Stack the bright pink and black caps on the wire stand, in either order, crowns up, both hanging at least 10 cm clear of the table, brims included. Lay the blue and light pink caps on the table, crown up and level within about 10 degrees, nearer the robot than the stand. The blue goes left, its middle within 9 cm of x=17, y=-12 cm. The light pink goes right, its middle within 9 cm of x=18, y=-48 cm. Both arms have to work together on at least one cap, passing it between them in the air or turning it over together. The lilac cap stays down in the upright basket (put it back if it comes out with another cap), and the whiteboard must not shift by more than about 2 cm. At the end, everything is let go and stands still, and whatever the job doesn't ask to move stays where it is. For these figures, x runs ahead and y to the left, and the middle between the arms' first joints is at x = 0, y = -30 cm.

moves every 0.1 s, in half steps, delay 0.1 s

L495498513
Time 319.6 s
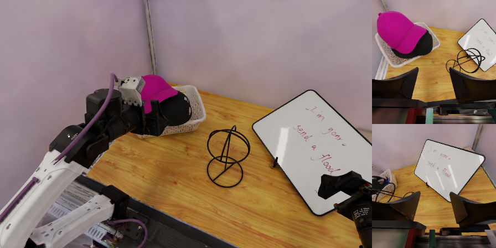C547 R600626311536521591586530459085 L473615362548536580588477458085

L489496524497500499500
L478492551493500499500
L477486569492504497500
L484474570496510495500
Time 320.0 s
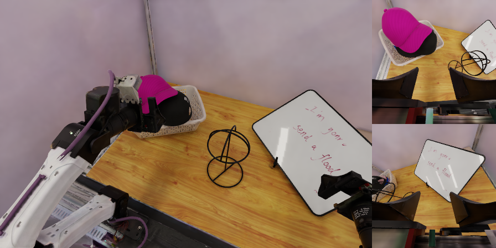C547 R600626311536521591586530459085 L468618369542541581591475466085

L489460570499514494500
L491448571503516492500
L487442577508516492500
L481446582506514493500
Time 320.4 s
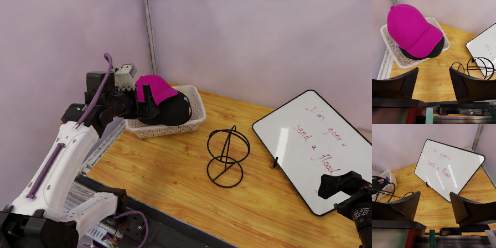C547 R600626311536521591586530459085 L463617381542547577590469469085

L481452582504514494500
L481450582505512496500
L480452580504512494500
L479454579502510495500
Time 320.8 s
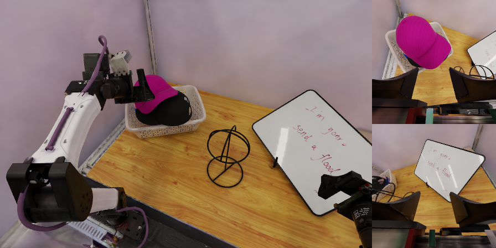C547 R600626311536521591586530459085 L458615395544550575589466470085

L479462577499510494500
L481474578495510493500
L483482577492510492500
L484484574491508493500
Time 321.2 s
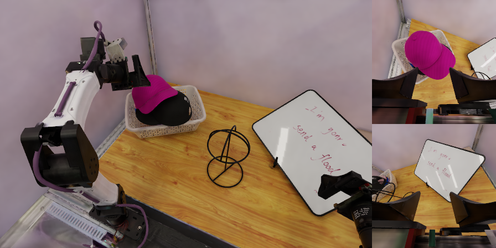C547 R600626311536521591586530459085 L453613409546552572588462472085

L487490575490508491500
L490494574489508490500
L491498571487508490500
L497496545492508491500
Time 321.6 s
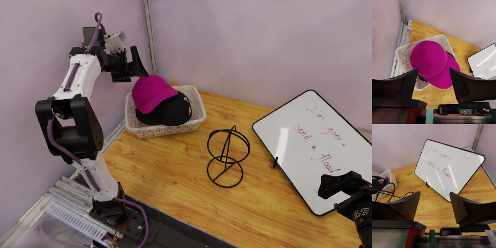C547 R600626311536521591586530459085 L450615423548555568587457474085

L499494538492506491500
L501494528492506491500
L501486537493506490500
L500492535493506490500
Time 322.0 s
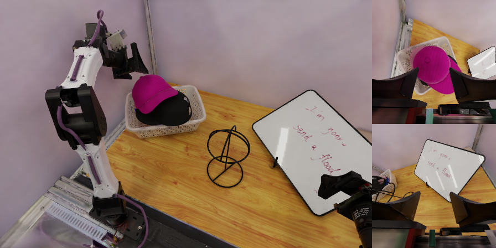C547 R600626311536521591586530459085 L449616431549557565585454475085

L501498523492504491500
L502494514493504490500
L504486505496504491500
L504484505499504492500
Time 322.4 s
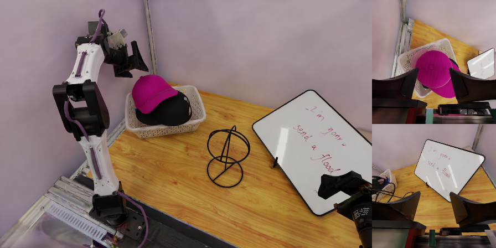C547 R600626311536521591586530459085 L449618435550559563585452477085

L503484507499504492500
L503486512499504492500
L502488514497504493500
L502490510496504491500
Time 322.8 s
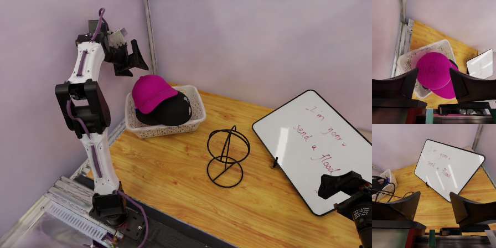C547 R600626311536521591586530459085 L448618437551559562584451478085

L503488503497504493500
L505488496499504492500
L504484494499504494500
L504482494501504493500
